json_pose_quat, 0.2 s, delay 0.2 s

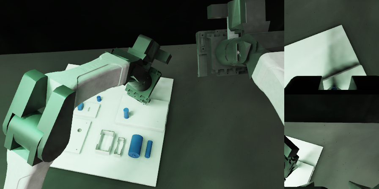R 330 -248 215, 72 1 -69, 0 -100 -2, 70. L 392 -78 37, 39 -32 -86, -64 -77 0, 10. Camera -121 -8 717, 62 -8 -78, -13 -99 0
{"right": {"position": [0.330, -0.248, 0.215], "rotation": [0.008, -0.920, 0.004, -0.392], "gripper": 0.070}, "left": {"position": [0.392, -0.078, 0.037], "rotation": [0.088, 0.907, -0.331, 0.245], "gripper": 0.010}}

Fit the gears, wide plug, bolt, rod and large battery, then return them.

{"right": {"rotation": [0.008, -0.920, 0.005, -0.393], "gripper": 0.069}, "left": {"position": [0.391, -0.078, 0.051], "rotation": [0.090, 0.908, -0.331, 0.241], "gripper": 0.000}}
